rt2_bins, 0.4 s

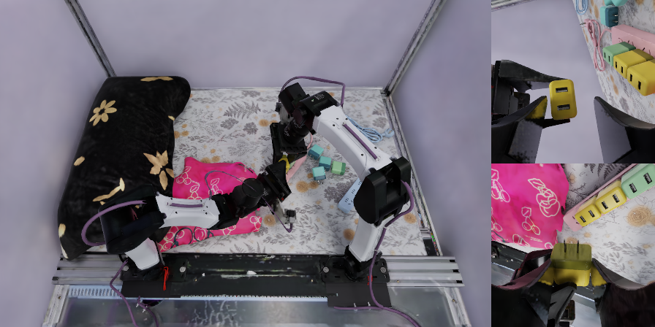R 291 -85 180, 12 31 -94, 20 -94 -29, 42. L 262 -81 166, 60 -75 -27, -5 30 -95, 56. Camera -181 3 952, 51 2 -86, 1 -100 -2

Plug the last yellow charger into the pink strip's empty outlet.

0 128 128 128 128 128 128 254 130 126 127 128 128 128 128
